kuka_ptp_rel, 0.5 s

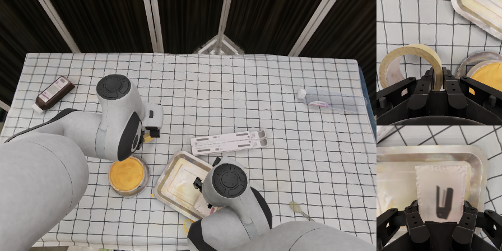R joints 2 3 24 -163 -5 166 13, 316 -83 42, 0 0 -100, -45 -89 0, 57. L joints -31 11 19 -139 -7 149 36, 482 161 91, 0 0 -100, -100 -6 0, 12. Camera 241 0 858, 36 1 -93, 6 -100 1

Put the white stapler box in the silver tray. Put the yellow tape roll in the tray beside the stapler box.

R: PTP_REL {A1 -0.04, A2 -0.14, A3 0.13, A4 -0.20, A5 0.35, A6 0.25, A7 -0.07}
R: GRIP(76.9)
L: PTP_REL {A1 0.00, A2 0.11, A3 0.00, A4 0.15, A5 0.00, A6 0.00, A7 0.00}
L: GRIP(0.0)
